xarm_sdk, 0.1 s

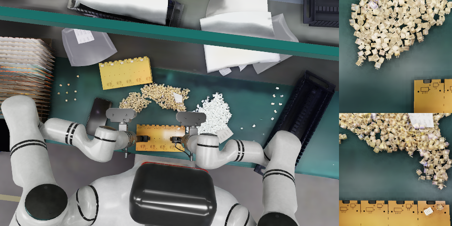R 145 -44 19, -1 17 -98, 9 -98 -17, 47. L 128 116 20, -2 -17 -98, 10 -98 17, 46. Camera 200 9 893, 5 0 -100, 12 -99 0
right.set_servo_cartesian([144.5, -44.3, 18.6, -169.9, -0.2, 5.4])
right.set_gripper_position(622)
left.set_servo_cartesian([127.9, 116.2, 19.9, 170.2, 2.1, 5.2])
left.set_gripper_position(612)

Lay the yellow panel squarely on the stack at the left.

right.set_servo_cartesian([142.8, -30.3, 27.5, -169.0, -0.2, 5.6])
right.set_gripper_position(617)
left.set_servo_cartesian([130.0, 103.6, 27.7, 169.3, 1.9, 5.1])
left.set_gripper_position(622)
